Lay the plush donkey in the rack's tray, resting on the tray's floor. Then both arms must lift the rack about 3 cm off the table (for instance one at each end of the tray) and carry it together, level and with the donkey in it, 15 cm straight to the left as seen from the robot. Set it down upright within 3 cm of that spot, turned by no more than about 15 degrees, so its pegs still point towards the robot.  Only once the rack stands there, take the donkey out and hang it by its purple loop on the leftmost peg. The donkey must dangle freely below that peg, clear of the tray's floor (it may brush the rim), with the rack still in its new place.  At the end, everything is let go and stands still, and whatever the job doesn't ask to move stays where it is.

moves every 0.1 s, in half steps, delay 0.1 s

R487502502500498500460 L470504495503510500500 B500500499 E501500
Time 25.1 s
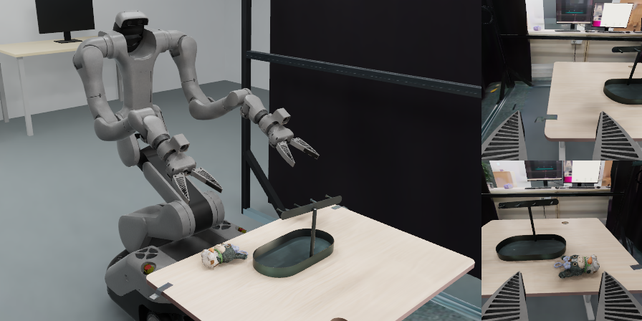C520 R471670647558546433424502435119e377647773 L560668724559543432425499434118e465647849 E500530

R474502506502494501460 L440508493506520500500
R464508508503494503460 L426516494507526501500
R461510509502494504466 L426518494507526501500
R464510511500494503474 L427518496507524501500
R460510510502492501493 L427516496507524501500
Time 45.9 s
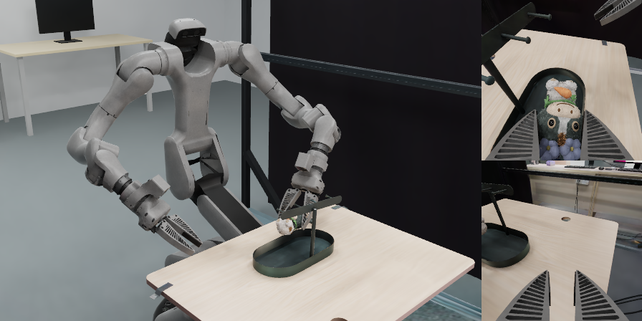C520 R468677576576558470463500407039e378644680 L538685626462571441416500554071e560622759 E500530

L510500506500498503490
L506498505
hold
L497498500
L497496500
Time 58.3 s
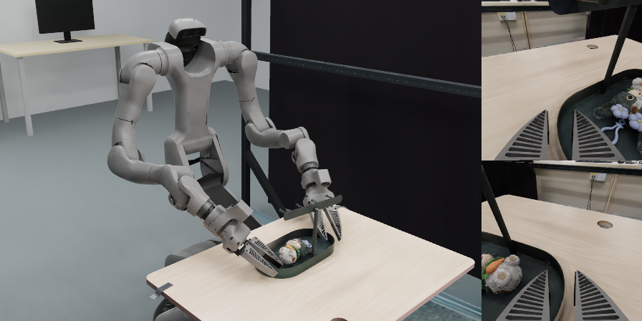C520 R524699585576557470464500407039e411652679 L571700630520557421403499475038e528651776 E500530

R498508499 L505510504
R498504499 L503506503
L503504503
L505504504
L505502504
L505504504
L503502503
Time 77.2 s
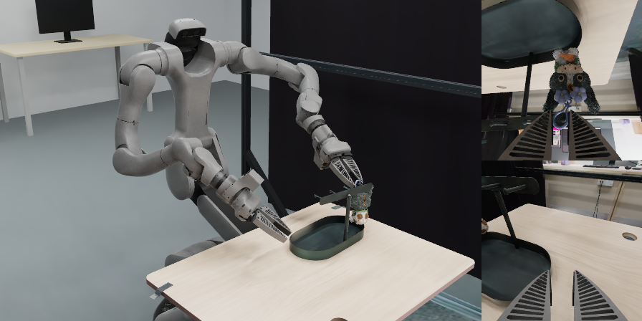C520 R533686610576557470463500407034e412656691 L592662652539546420590501544024e566597802 E500530

L506508490e495524496
L504506493e494524500
L497512500
L497508500
L500502500
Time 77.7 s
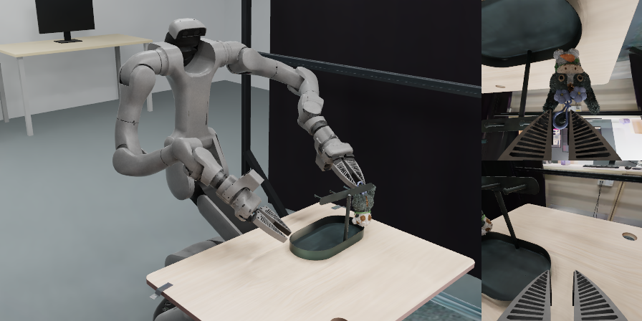C520 R533686610576557470463500407034e412656691 L593663651538546420590501544024e566600801 E500530

hold
hold
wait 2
L500502500500500500522
L500500500500500500522
L500500500500500500513
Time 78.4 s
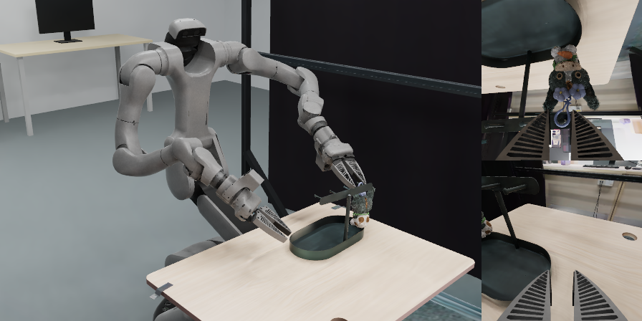C520 R533686610576557470463500407034e412656691 L593663651538546420590501544038e566600801 E500530

hold
hold
hold
hold
L492496519
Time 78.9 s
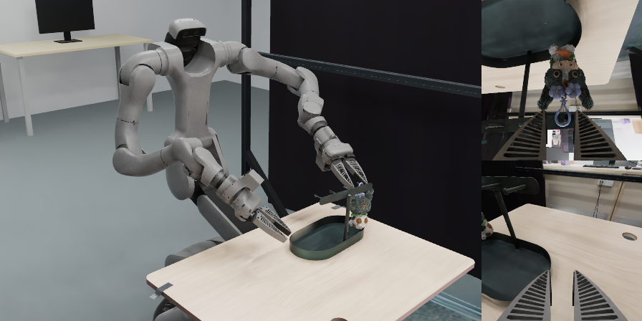C520 R533686610576557470463500407034e412656691 L593663651538546420590501544044e566599802 E500530

L482490537
L478492547
L481494547
L485496540e487472528
L492500525e487496521
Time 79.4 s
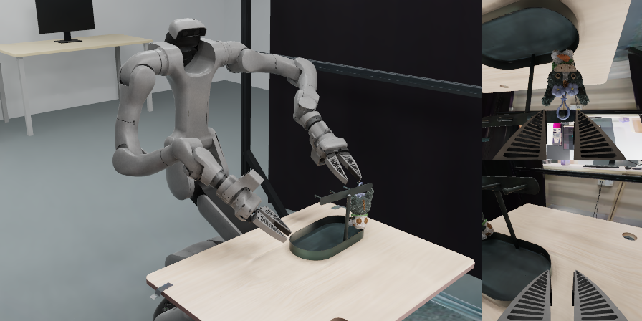C520 R533686610576557470463500407034e412656691 L590659658539544419590501543044e564591807 E500530

L482524527
L483514523
L489502519
L493500518e490496515
L494500516e487506518
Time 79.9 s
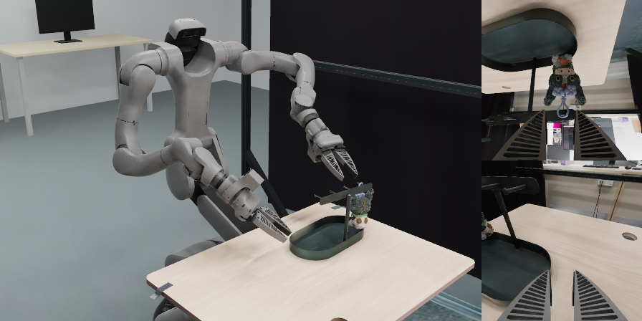C520 R533686610576557470463500407034e412656691 L587658663539545419590501543044e563587810 E500530

L486524522
L486518520
L490504515
L492504509e492510512
L495506503e492524512
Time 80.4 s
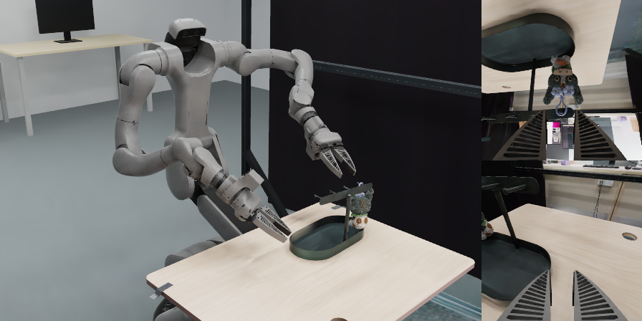C520 R533686610576557470463500407034e412656691 L586657666539545419590500544044e561584813 E500530

L495518506
L499506502
hold
hold
hold
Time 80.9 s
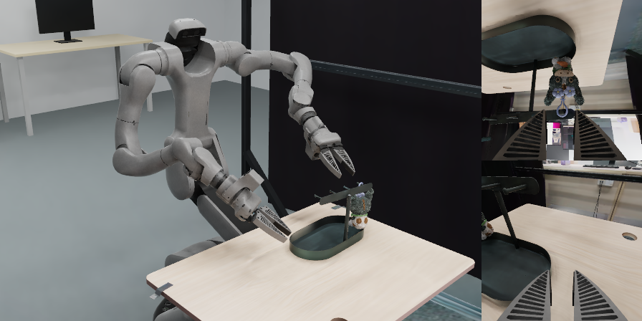C520 R533686610576557470463500407034e412656691 L585659666538546420590501544044e560587814 E500530

hold
hold
hold
hold
hold
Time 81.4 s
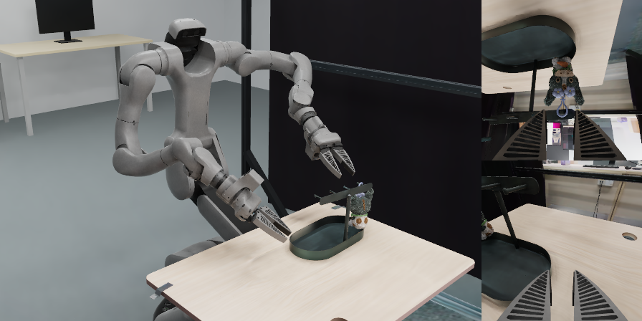C520 R533686610576557470463500407034e412656691 L585659666538546420590501544044e560587814 E500530

hold
hold
hold
hold
hold
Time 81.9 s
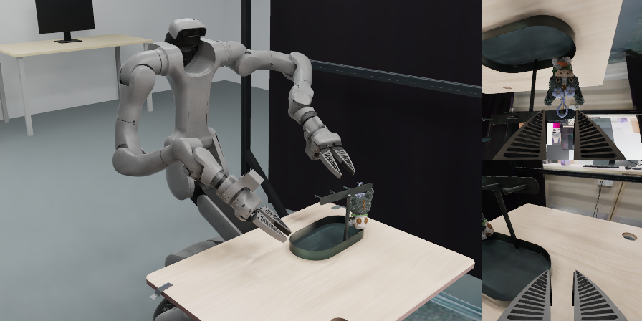C520 R533686610576557470463500407034e412656691 L585659666538546420590501544044e560587814 E500530

done
